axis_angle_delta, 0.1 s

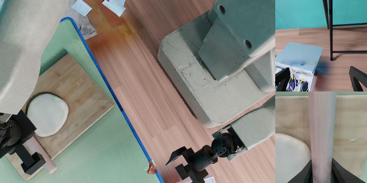R 760 -46 44, 0 0 -100, 99 15 0, 27. L 471 280 -231, 78 6 -62, -2 -99 -13, 89. Base. Camera 537 137 763, -11 -17 -98, -85 53 0

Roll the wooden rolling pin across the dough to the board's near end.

right position: -1.5 -1.2 0.0; rotation: -0.31 -0.38 -0.87 0.9; gripper: 1.2
left position: 0.0 0.0 0.0
base: 0.0 0.0 0.0
